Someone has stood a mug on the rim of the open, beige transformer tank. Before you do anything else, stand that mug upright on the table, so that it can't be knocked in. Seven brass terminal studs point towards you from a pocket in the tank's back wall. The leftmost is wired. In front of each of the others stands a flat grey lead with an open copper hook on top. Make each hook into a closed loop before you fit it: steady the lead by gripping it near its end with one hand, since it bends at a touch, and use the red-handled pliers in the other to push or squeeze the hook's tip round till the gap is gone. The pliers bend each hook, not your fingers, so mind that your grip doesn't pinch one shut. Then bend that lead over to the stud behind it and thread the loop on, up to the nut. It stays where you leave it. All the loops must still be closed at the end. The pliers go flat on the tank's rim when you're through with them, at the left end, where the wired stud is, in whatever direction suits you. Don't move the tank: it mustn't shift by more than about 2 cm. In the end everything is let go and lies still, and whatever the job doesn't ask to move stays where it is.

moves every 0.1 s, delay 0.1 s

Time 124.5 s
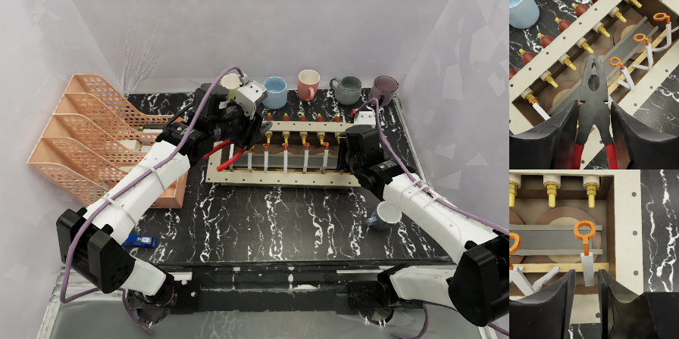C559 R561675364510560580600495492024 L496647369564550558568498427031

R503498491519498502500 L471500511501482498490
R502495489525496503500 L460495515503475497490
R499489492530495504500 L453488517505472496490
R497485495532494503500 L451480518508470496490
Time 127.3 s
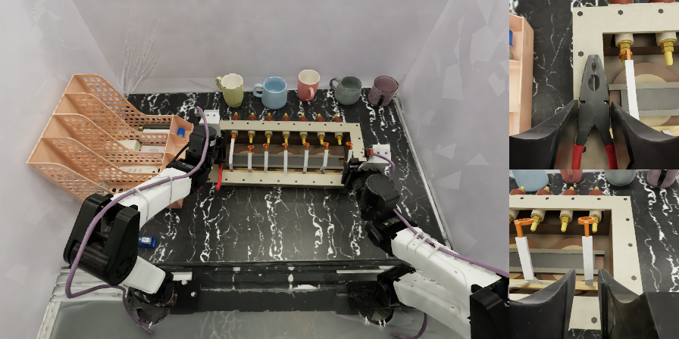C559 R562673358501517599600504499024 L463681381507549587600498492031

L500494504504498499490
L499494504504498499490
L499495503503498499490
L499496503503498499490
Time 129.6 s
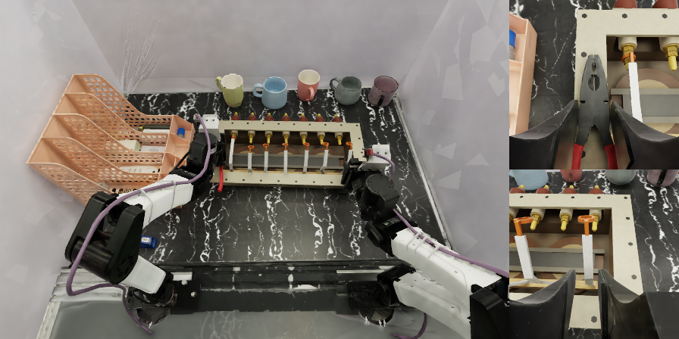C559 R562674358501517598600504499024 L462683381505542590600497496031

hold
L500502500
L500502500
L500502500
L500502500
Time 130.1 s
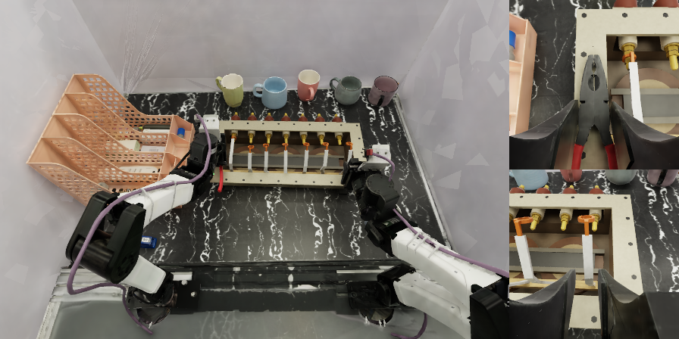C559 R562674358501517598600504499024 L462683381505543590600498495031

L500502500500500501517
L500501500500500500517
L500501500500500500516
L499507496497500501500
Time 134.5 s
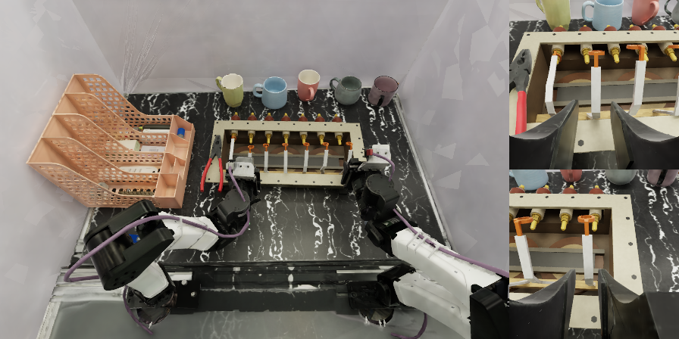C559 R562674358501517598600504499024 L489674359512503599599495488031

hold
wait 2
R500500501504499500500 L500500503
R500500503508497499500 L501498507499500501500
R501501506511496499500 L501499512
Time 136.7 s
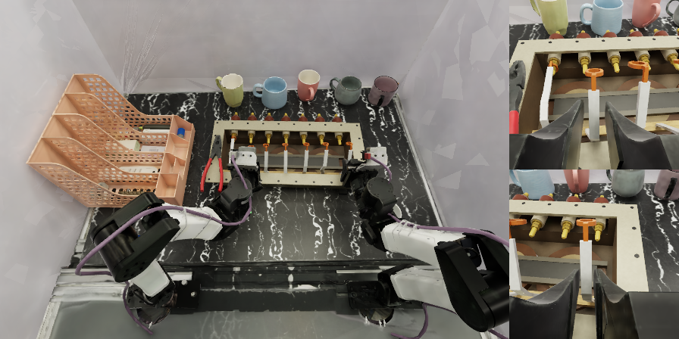C559 R562678363495508600600504504010 L490674366513504599599496487009

R500487506504501499492 L500500500500500500491
R500487505504501500492 L499500500500500500491
R501488503504501500492 L499500500500500500491
R500488503504500501492
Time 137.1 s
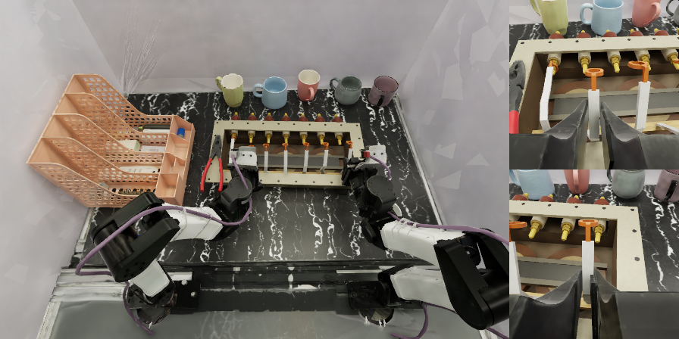C559 R562678364495508600600502505010 L490674366513504599599496487009

R500488502504500501492
R500489502504501501492
R500489502504501502492
R500489502504501502492
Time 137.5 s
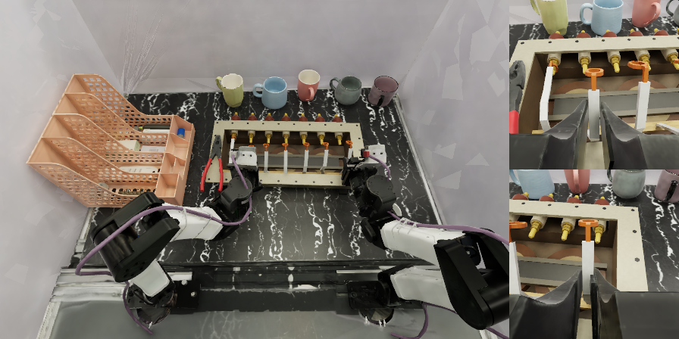C559 R562678364495508600600502505010 L490674366513504599599496487009

R500489502504501502492
R500489502504501501492
R500490502504501501492
R500494501502501501492 L499502499498500500491
R500497499501501501492 L499504499495500500491
R500508496496501501492 L499508499490500500491
R501517493492501501492 L498513499484500500491
R501525492486501500492 L497516499479501500491
R501533490481502500492 L497519499476501500491
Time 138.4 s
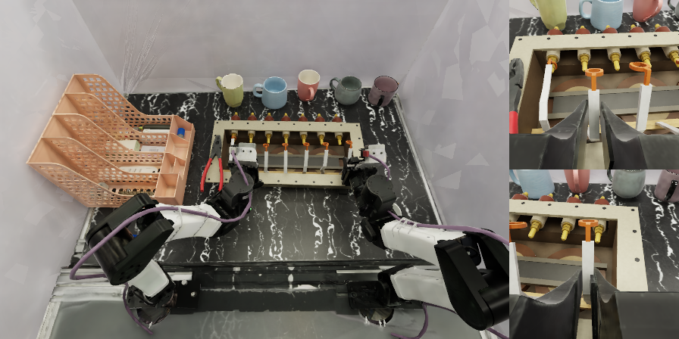C559 R562678364495509599600502505010 L490674368513513598599495487009

R502538490476502500492 L496521499473501501491
R502542490472502500492 L496523498472501501491
R502546489468501500492 L496525497471501501491
R501549487465501500492 L495527495471501502491
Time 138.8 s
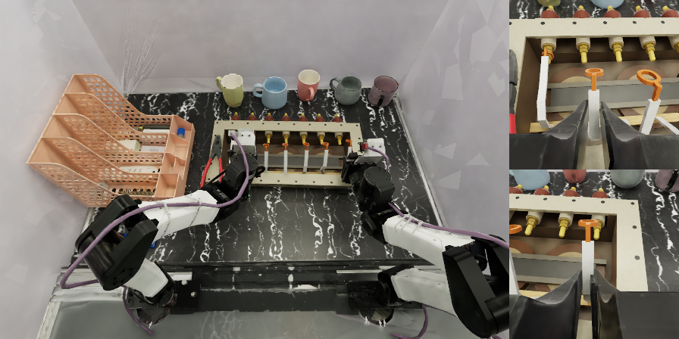C559 R562678366497520598600502502010 L490676371515532593599491488009

R501551484462500500492 L495528495471501502491
R501553482461500500492 L495529496470501502491
R501552481460500500492 L495530497470501502491
R501551480459500500492 L494532496470501503491
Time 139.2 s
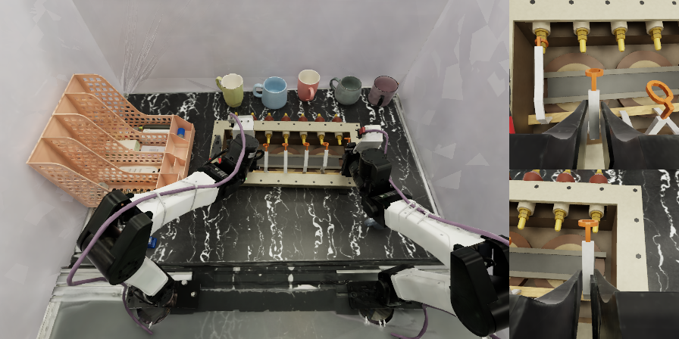C559 R562679369499541591600503500010 L490678374517555582598486489009

R502549478458500500492 L494532495470501503491
R502547475458500500492 L493533494470501504491
R502544473458500501492 L493532493469501504491
R503542470458501501492 L492532491469501504491
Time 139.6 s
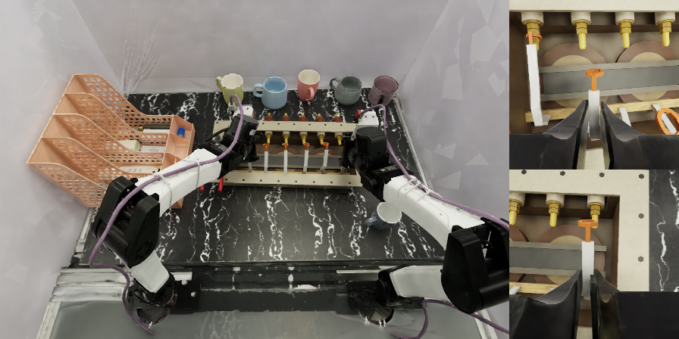C559 R562680372499561579600503499010 L490681378519572567598483491009

R503540467458501501492 L491531490469501505491
R503539464458502501492 L490529489469501505491
R503537460459502501492 L490526490472501505491
R504536457459503500492 L490523491476501505491
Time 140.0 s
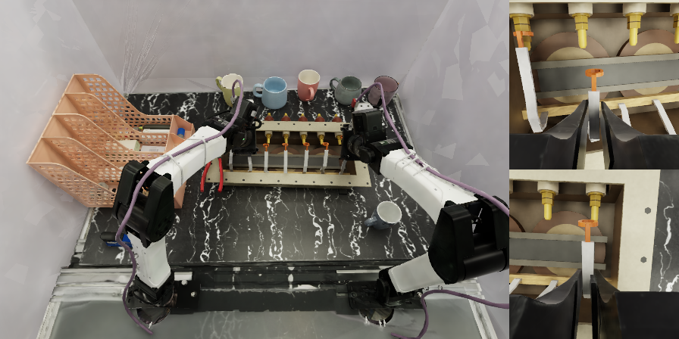C559 R562682373499577564600503498010 L490685380520585549598481493009

R504534454459503500492 L490519491482501505491
R504533453458503500492 L490516493487500506491
R504531454460503501492 L490513496491500506491
R505529456463503501492 L491512499493500506491
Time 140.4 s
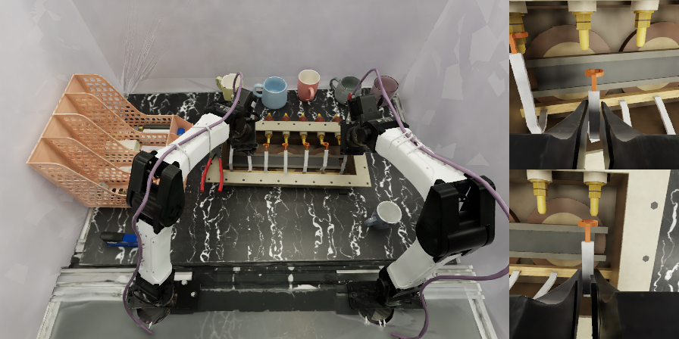C559 R562683374500588548600502497010 L490687380520589540598480495009

R505526460468503501492 L491510501495500506491
R505523463472503500492 L491509504496500506491
R505521468476503500492 L491508507498500505491
R505519472478503500492 L491507509499500505491
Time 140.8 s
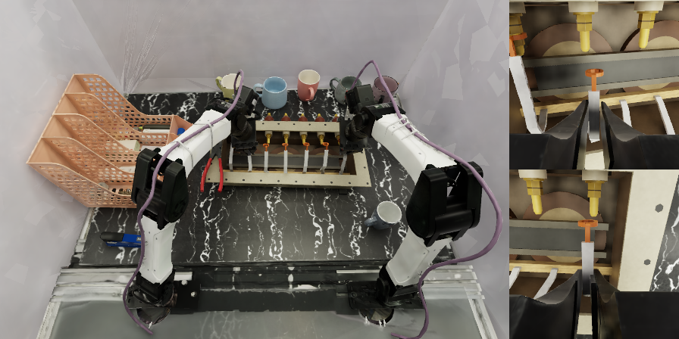C559 R562684375499591541600502497010 L490687381520591537598480496009

R505517476480503500492 L491506509499500505491
R505515479481503500492 L491506509500501505491
R505514478483503500492 L491505508500501505491
R505512479485503500492 L491505506501501505491
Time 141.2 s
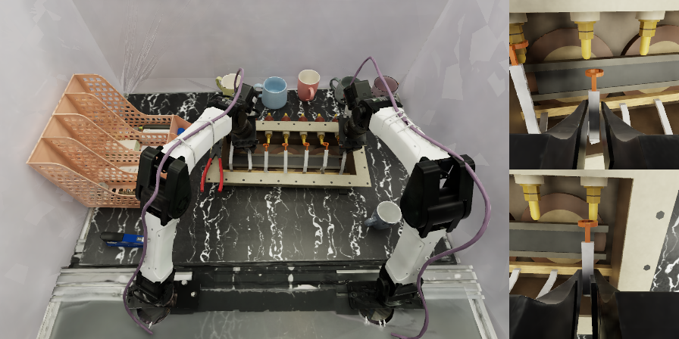C559 R562684377500593536600502496010 L490688382520591536598480496009

R505511480486503501492 L491504506501501505491
R505510483486503501492 L491504505501501505491
R505509483487503501492 L491504505501501505491
R505508485488503500492 L491504505501500505491
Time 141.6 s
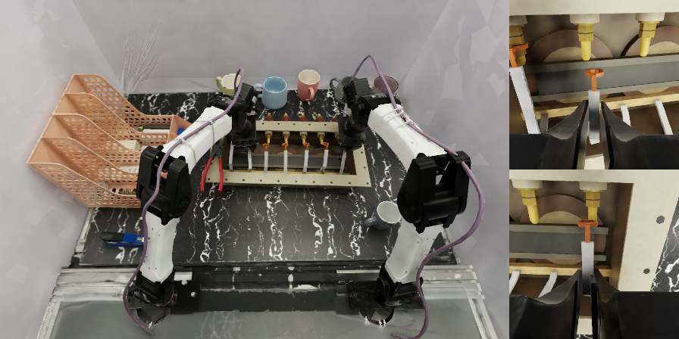C559 R562685378499594533600502496010 L490688383520591536598480495009

R505506486489502500492 L491504505501500505491
R505506485489502500492 L491504503501500505491
R505506485490502500492 L491504502500499505491
R505505484491502500492 L492503501500499504491
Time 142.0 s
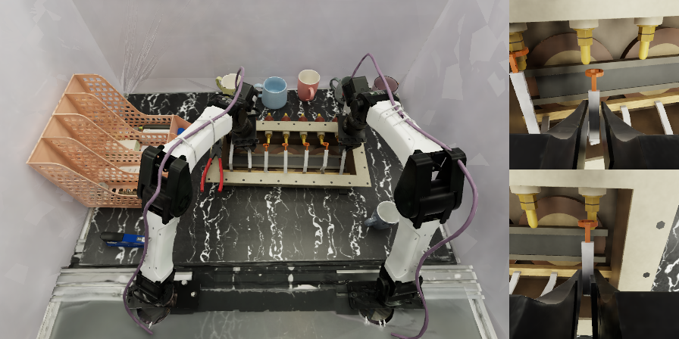C559 R562685378500595531600502496010 L490688384520591536598481494009

R505505484492502500492 L493503501500499504491
R505505484492502501492 L494503500500499503491
R505505484492502501492 L496502499
R505505484492502500492 L498502498
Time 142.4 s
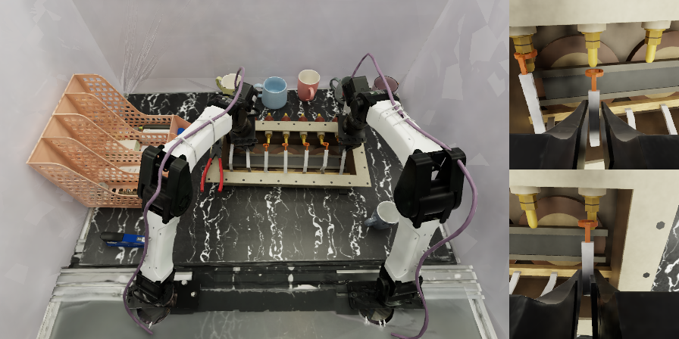C559 R563685378499595530600503495010 L488688384516591537599485495009

R504504485492502500492 L499502498
R504504485492502499492 L501502498
R504505486493502499492 L502502498
R503505488494501499492 L502501498
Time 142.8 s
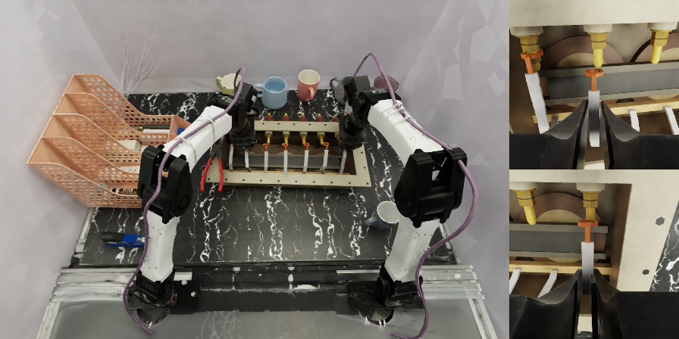C559 R563685377498596528600503494010 L488689384515591538599485495009

R503506490495501499492 L502501498
R502505490495500499492 L502501498
R502506491496500499492 L502501498
R502505491496500499492 L502501498
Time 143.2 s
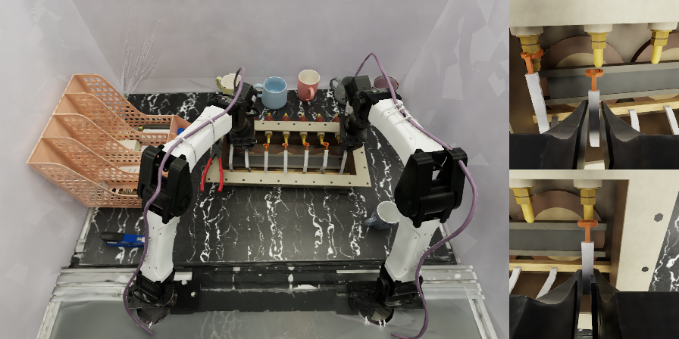C559 R563685377499596528600503493010 L488689384515591538599485495009

R502506492496500499492 L502501498
R502505492496500499492 L502501498
R502505492496500499492 L502501498
R501505493497499499492 L502501498
R501505494497499499492 L502500498
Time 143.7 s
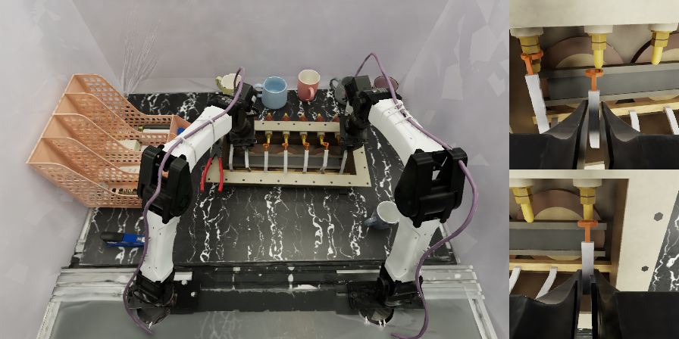C559 R563685377499596528600503493010 L488689385515591538599485495009

R501505494497500499492 L502500498
R501505494497499499492 L502500498
R501505494497499499492 L502500497
R501505494497500499492 L502500498
R501505494497500499492 L502500498
R501505494 L502500498
R501505494 L502500498
R501505495 L501500498
R501505494 L501500498
R501504495 L501500498
R501505494 L501500498
R501505495
R501505494
R501504495
R501505494
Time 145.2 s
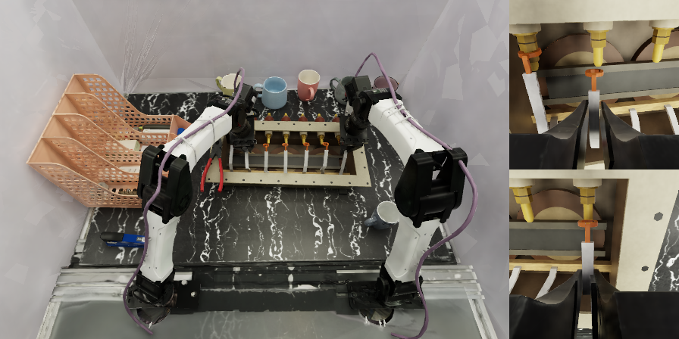C559 R563685377499596528600503493010 L488689384516592536599485495009

R501505494 L501498501
R501504494 L501498501
R501505492496499499492 L502498501
R501505490495499499492 L503498501
R500505485493499499492 L505497500503501500491
R500505479490499498492 L507497499504501500491
R499505474488499498492 L509496498505501500491
R498506471486499498492 L508494498506501500491
R497507469485499499492 L509493498505501500491
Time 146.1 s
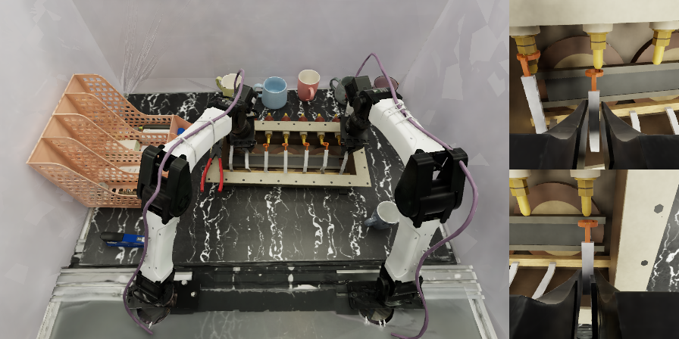C559 R564684373500598522600502493010 L488690384516591539599485495009

R496507470485499499492 L509492498504502500491
R495508475486499499492 L509492501503502499491
R493507480488499500492 L508492502502502499491
R493506486489499501492 L508492504
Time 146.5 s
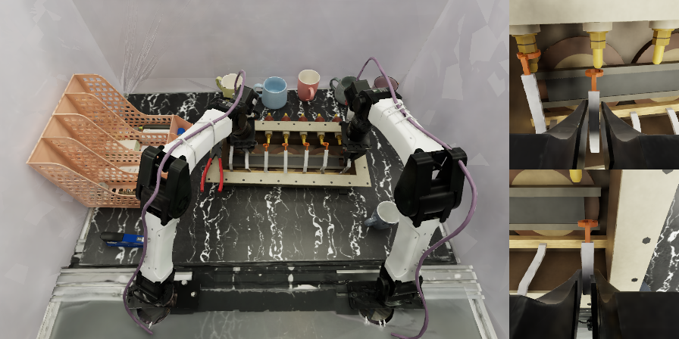C559 R565686366501600509600499493010 L488690384515591539599486495009

R492504491491500501492 L508492506
R491504494491500502492 L507492508
R490504494491500502492 L507492510502502499491
R491504497495500503492 L507491512502502498491
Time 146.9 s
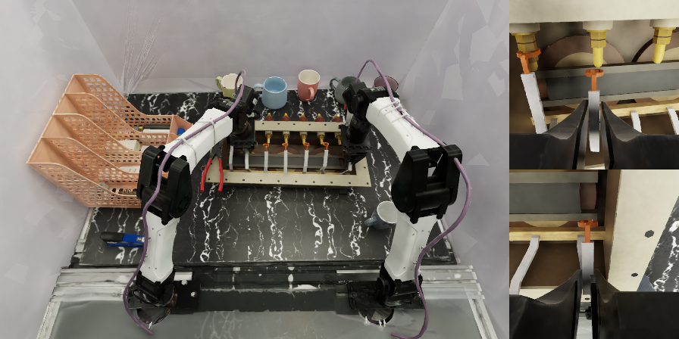C559 R565686365502600503600498493010 L488690384514592537599487495009

R490504501499500503492 L508491513502502498491
R489503506505500503492 L508490515504502498491
R489503511509499503492 L507490518505502497491
R489503515513499502492 L506489521507502497491
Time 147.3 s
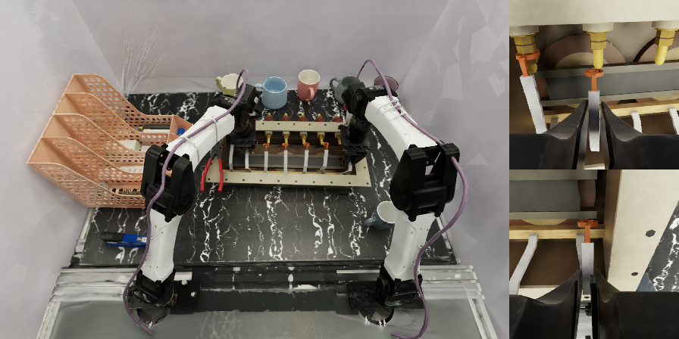C559 R565687364502600503600498494010 L488691384513593535599488495009

R489502521516500502492 L506489524508501497491
R489501526518500502492 L505489527510501496491
R489501530519500502492 L505488529511501496491
R488501531519500502492 L505487528511501496491
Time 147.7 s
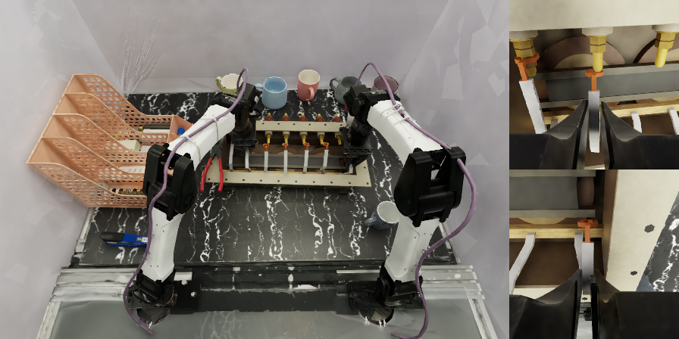C559 R566687363502600507600498494010 L488691385514593534599487494009

R488500535521500502492 L504487530511501496491
R487500539522500502492 L504487531512501497491
R487500541523500502492 L503487532512501497491
R486500542522500502492 L503487533513500497491
